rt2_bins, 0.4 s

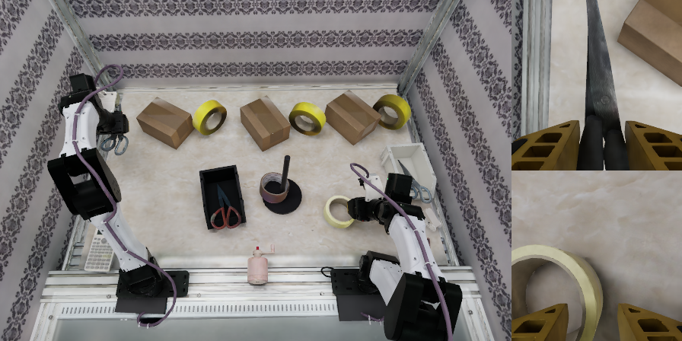R 215 -303 59, 49 21 -84, 18 -97 -14, 31. L 448 445 154, 41 4 -91, 7 -100 -2, 29. Camera -169 3 961, 49 1 -87, -1 -100 -1

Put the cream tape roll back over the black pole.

0 128 129 115 128 128 128 170 155 100 139 131 126 162 255
